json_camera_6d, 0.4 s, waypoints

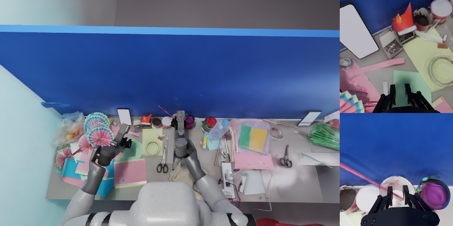R 49 32 1299, -3 -55 83, 100 -3 2, 19. L -239 153 1242, 23 -19 96, 91 39 -14, 18. Camera 1322, 1 -38 -93
{"right": {"position": [0.049, 0.032, 1.299], "rotation": [-0.017, -0.832, -0.554, 0.999, -0.033, 0.018], "gripper": 0.019}, "left": {"position": [-0.239, 0.153, 1.242], "rotation": [0.344, -0.903, -0.258, 0.911, 0.388, -0.143], "gripper": 0.018}}

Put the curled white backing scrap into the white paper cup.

{"right": {"position": [0.057, 0.062, 1.248], "rotation": [-0.008, -0.828, -0.560, 1.000, -0.024, 0.020], "gripper": 0.035}, "left": {"position": [-0.239, 0.153, 1.242], "rotation": [0.343, -0.903, -0.258, 0.911, 0.387, -0.143], "gripper": 0.019}}
